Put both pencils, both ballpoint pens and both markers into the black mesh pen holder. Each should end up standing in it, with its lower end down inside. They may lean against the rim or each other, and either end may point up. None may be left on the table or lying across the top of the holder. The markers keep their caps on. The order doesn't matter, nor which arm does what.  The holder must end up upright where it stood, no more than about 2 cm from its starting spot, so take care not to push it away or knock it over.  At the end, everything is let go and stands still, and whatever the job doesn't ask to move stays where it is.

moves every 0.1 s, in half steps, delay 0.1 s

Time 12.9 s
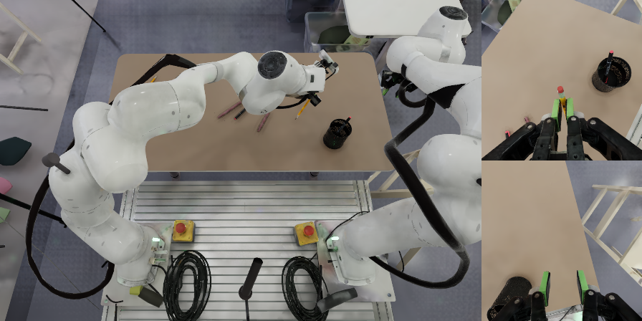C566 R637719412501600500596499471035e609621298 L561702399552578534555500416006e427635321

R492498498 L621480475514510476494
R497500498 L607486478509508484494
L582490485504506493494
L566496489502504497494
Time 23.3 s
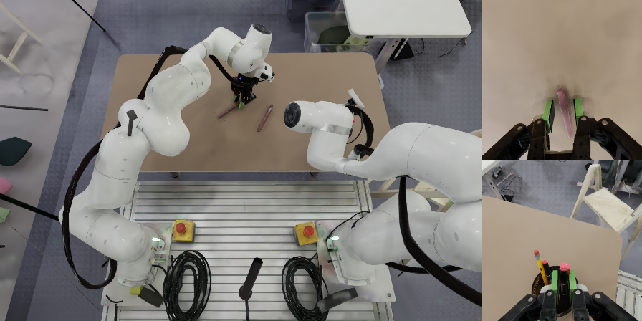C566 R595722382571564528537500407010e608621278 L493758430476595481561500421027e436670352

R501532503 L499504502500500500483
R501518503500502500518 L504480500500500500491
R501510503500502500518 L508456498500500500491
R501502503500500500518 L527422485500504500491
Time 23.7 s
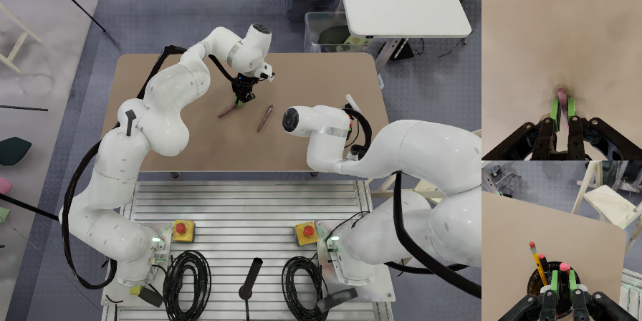C566 R595729382571564528537500407010e606621282 L493758430476595481561500421009e435669352

R502500501500500500509 L546408476499508497491
R482476495500494500500 L574412464508512486491
R466454487500490500500 L587420460516514477491
R470426488496492511500 L591434453523514465491
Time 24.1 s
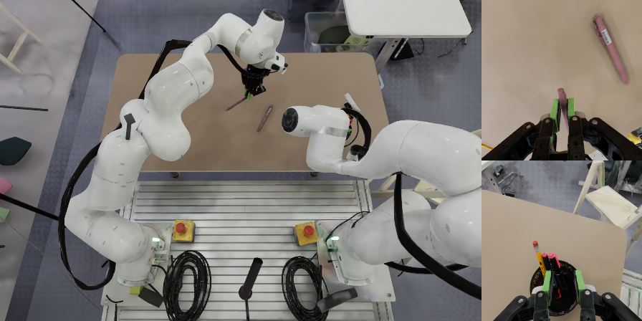C566 R594728383571564529538500408029e606621282 L503740426479597485557500418009e438666348

R489418496490496522500 L594442452524512458491
R540444530484488532500 L593454454524512454491
R574482547479480536500e547520451 L592452456523514456491
R585510553476470537500e541520461 L595448455521514455491
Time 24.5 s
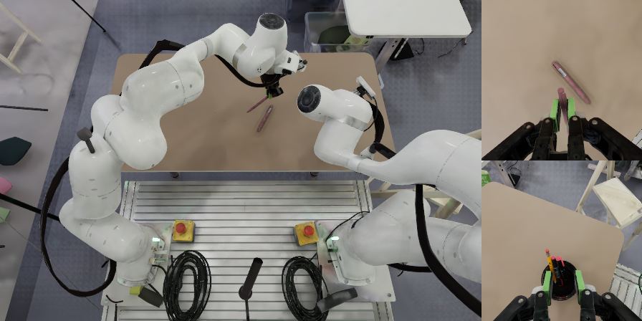C566 R592712383559575530545500411029e617624270 L524725417507600504548500412009e430645336

R568502546479460532500 L596446453520512454491
R556500539480458528500 L595448455519512451491
R561502542478458527500 L598450454519512451491
R562504545473460524500 L599454453519512451491
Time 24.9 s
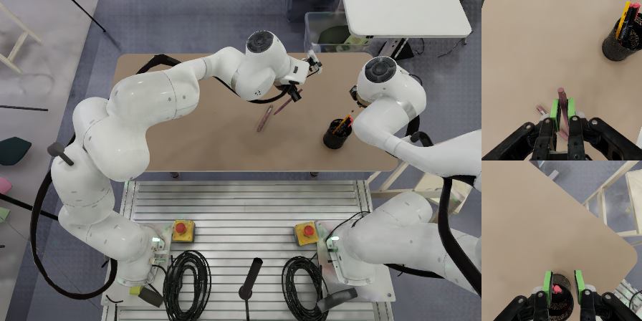C566 R610713394528592528570500429029e627628265 L548712407546587519538500408009e425637327

R559504545471460523500 L603456453518514453491
R558506544471458518505 L606462452515514453491
R559506543472458516505 L609468454512514454491
R560512541474464513506e477482588 L602478459508514466491
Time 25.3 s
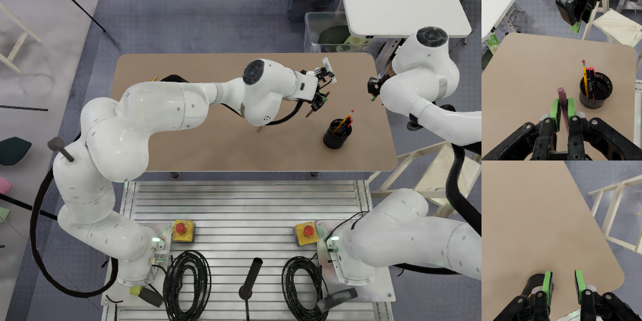C566 R624715403507599514589500455032e631627277 L571702396574563523529501404009e427639328

R562514545476468509500e457480595 L594484461504512477491
R553516540485484505500 L573486473501508489491
R545514535494496503500 L560490476501506494491
R525508517 L529498494
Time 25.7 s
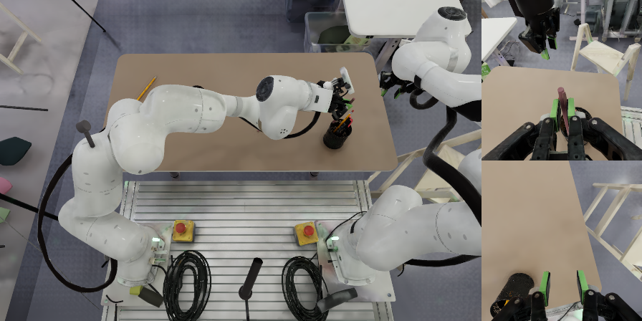C566 R636718410501600500596499471035e626624293 L588700388584550519521500402009e434646334

R508502507 L510500503
R496498502 L497500505
hold
hold
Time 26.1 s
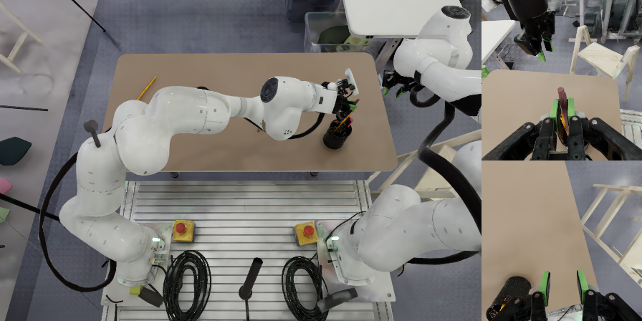C566 R638719412500600500596500472035e624624296 L590700387585550518521500402009e436648334

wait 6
L502518501
L502538501
L501562503
L500570500
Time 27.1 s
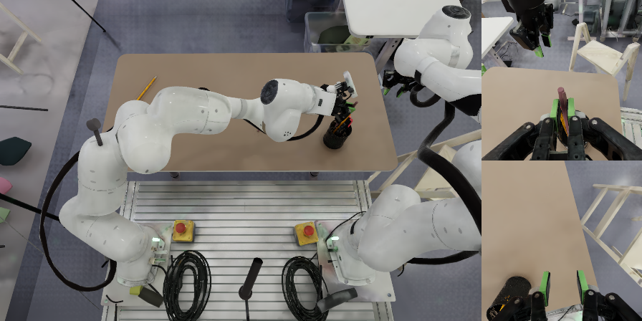C566 R638719412500600500596500472035e624624296 L590705387585550518521500402009e437650336

L500568500
L500562500
L502554501
L500548500
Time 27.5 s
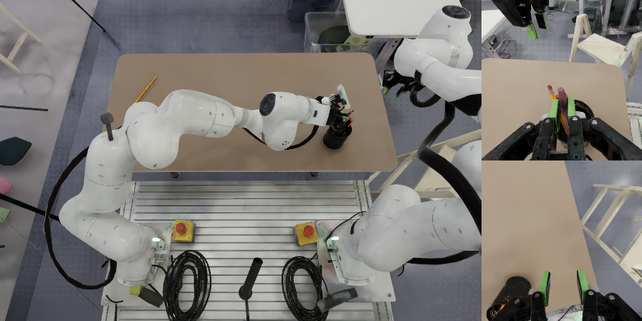C566 R638719412500600500596500472035e624624296 L590720387585550518521500402009e439656340

L500536500
L500528500
L500516500500500500519
L500508500500500500519
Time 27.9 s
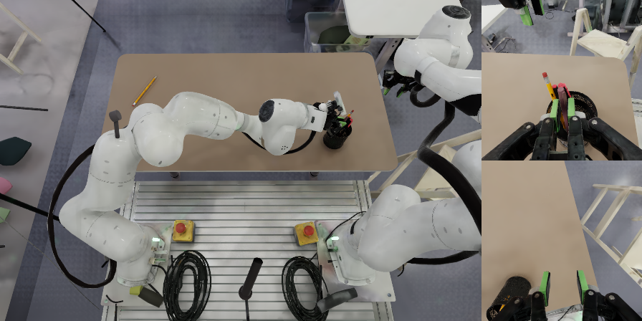C566 R638719412500600500596500472035e624624296 L590727388585550518521500402009e441660342

L502500501500500500519
L502500501500500500510
R468506503500496500500 L476482498
R437512505497490501500 L450464495500498500500
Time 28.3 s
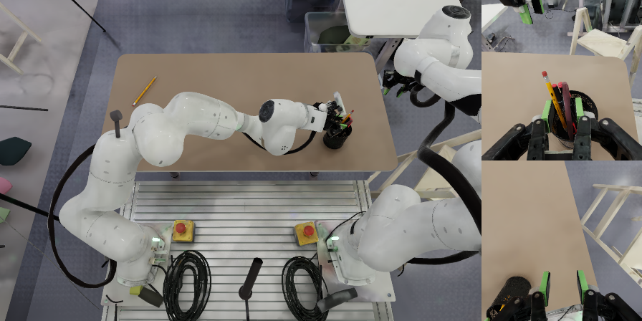C566 R637719412500600500596500472035e624624296 L590727388585550518521499402028e439659342

R394520508493492500500 L406456504502494501500
R378522511490496501500 L381462510502490501500
R367524511485504503500 L367484527500486504500
R367524511481512505500 L366498536498486508500
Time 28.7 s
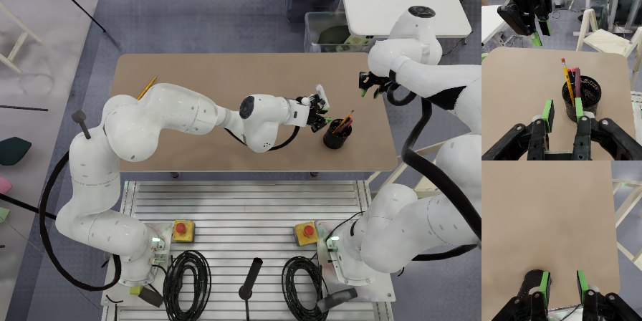C566 R618723413499600496597500478035e618623300 L575719389584550522525500403028e428649341

R368522514478512506500 L370508546495484513500
R363522514478512506500 L372514547492484518500
R366522513480514507500e379538558 L373516549490484526500
R367518511481514510500e429540552 L375514549488484530500
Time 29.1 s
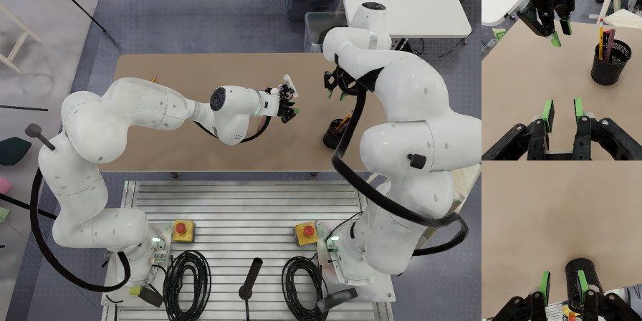C566 R585730416494598479595499468035e584627315 L543720401574560530538500407028e411637334

R371512512480516511500 L374514550485484531500
R366518513479516509500 L375516549485484531500
R363532514480516507500 L373516549483486530500
R366528513482516508500 L376514547483486530500
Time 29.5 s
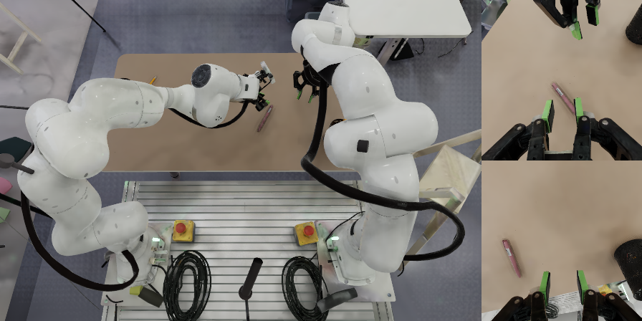C566 R560734417485593468591500458035e571636324 L519724411557577530548500412028e405630324

R385524512486510508500 L377512550481486529500
R399530511491502504500e479540536 L378514552481484529500
R424530507495498501500e487530527 L377514554481484529500
R442524508499496502500 L377514554480484528500
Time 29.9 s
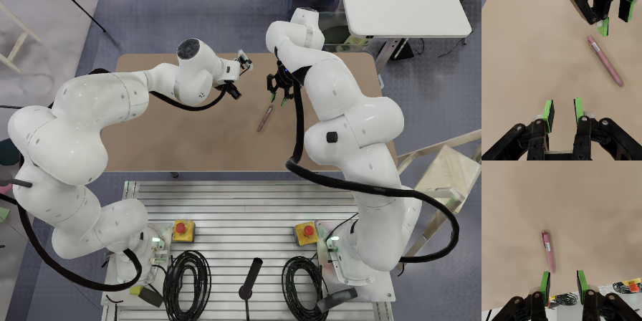C566 R532742419478588459588500453035e562647333 L488727423532592523559500419028e402628319

R474508506 L382514553478484527500
R493500500 L381514554476484526500
R504494500 L380514556477484524500
R503494499 L381512554477484524500
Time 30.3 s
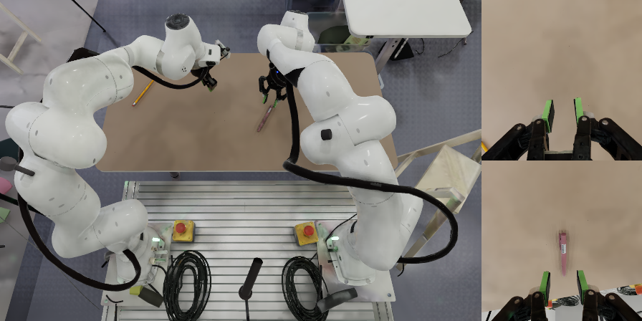C566 R527745420478588458589500454035e560650336 L461731434511599510569500427028e398632327

R499496497 L382514553475486523505
R499496497 L384512554473486524505
L382514557474484522506
L382514557475484520500
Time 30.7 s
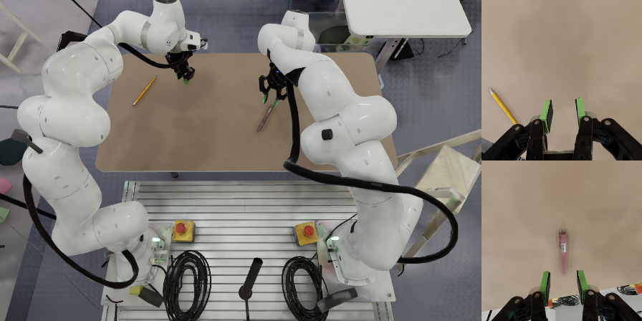C566 R527744420478588458589500454035e561650336 L434734445493599491577500436032e394641341

L386518555480484514500
L386520555484484512500
L401526549489488507500
L415530544491490504500
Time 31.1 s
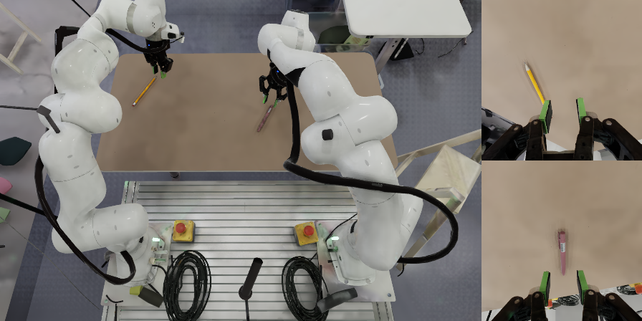C566 R527744420478588458589500454035e561650335 L408739455485596476585500447034e392656355

L442528533497490501500
L453524526498492499500
L481512512
L500502504
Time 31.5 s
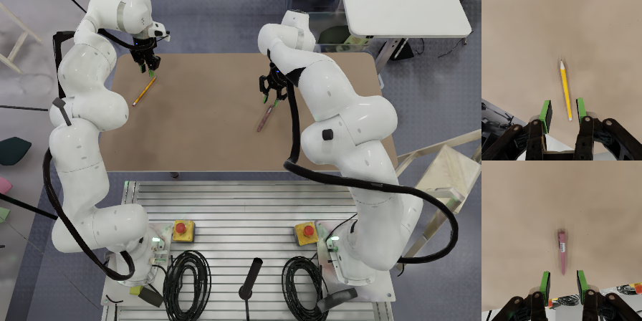C566 R527744420478588458589500454035e561649335 L395744461485595473588500453034e391667362

L511498501
L507498500
hold
hold
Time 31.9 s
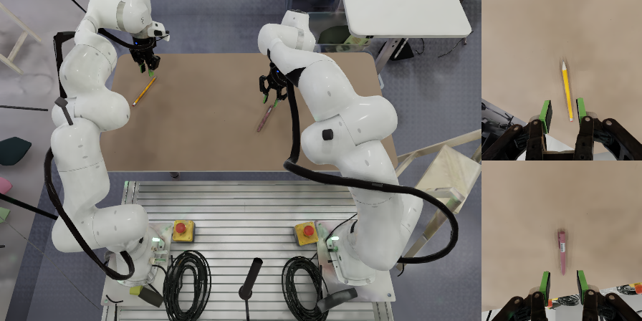C566 R527744420478588458589500454035e561649335 L395745462486595472588500453034e391668363

hold
hold
hold
hold
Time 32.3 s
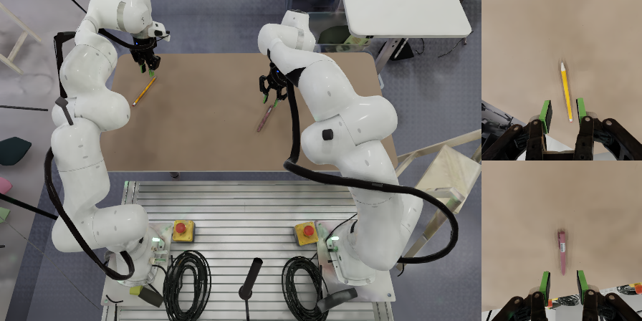C566 R527744420478588458589500454035e560650336 L395745462486595472588499453034e391668363

R500522500
R500542500
R499556502500500500495
R496552502500500500495
R498536503499500502494
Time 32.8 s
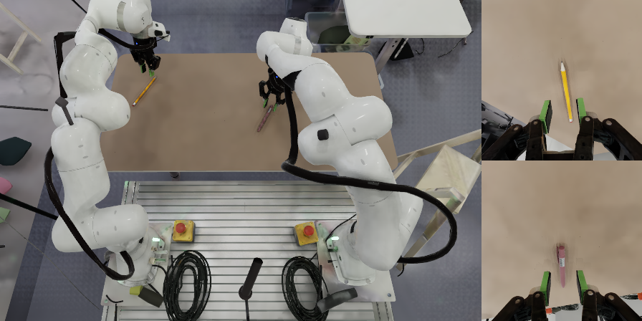C566 R527753420479589458589499454032e559652337 L395745462486595472588499453034e391668363

R498528503
R498516503499500502470
R496510502500500500472
R496504502502500501475
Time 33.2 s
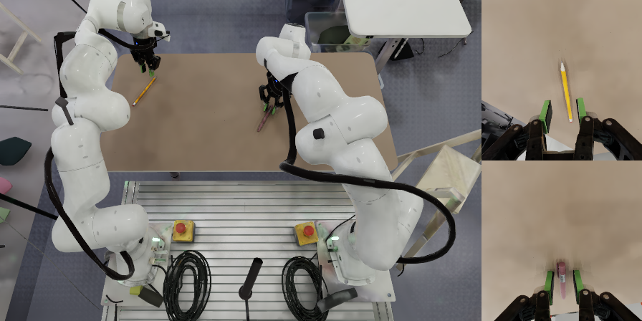C566 R527758420479588458589499454021e558654338 L395745462486595472588499453034e391668363

R499504502500500500485
R503480499499500502491
R506456497499500502491
R523416488505502499491
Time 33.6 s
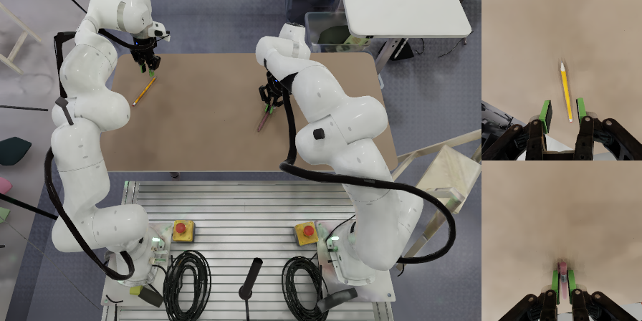C566 R527756420478588458589500454009e559652336 L395745462486595472588499453034e391668363

R536398477510506494491
R551400463525508484491
R564414461539508476491e593384378
R564430453545510473491e639390377
